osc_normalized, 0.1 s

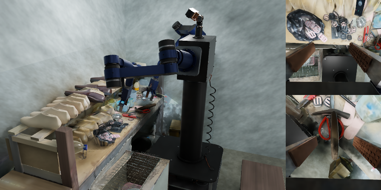R 407 -328 99, 23 24 -94, 74 -68 1, 75. L 400 184 216, 30 -14 -94, 5 -99 16, 75. Camera -350 1651 911, 36 -87 -34, -93 -38 0

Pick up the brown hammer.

[-0.010, -0.002, -0.004, -0.011, 0.005, -0.001, -1.00, 0.025, -0.093, -0.047, 0.112, 0.082, 0.089, -1.00]
